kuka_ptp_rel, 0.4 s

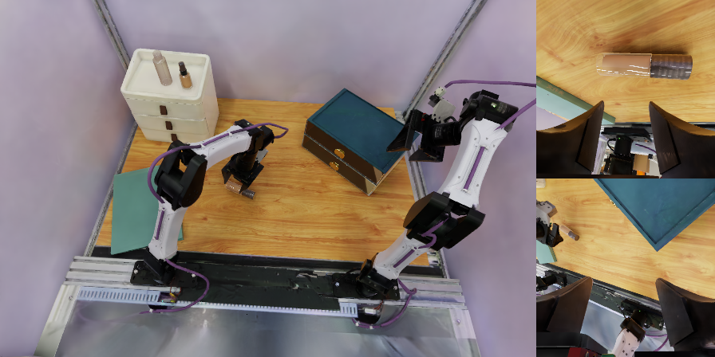R joints -27 99 116 -92 -38 -19, 313 -359 302, 45 45 -77, 6 -88 -48, 85. L joints -35 122 98 -71 -10 -7, 302 125 73, 2 19 -98, -47 -86 -18, 55. Camera -182 6 949, 51 1 -86, 5 -100 3

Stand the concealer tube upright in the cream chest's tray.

R: GRIP(85.1)
L: PTP_REL {A1 -3.16, A2 -2.65, A3 -4.92, A4 1.63, A5 0.06, A6 38.93}
L: GRIP(55.9)
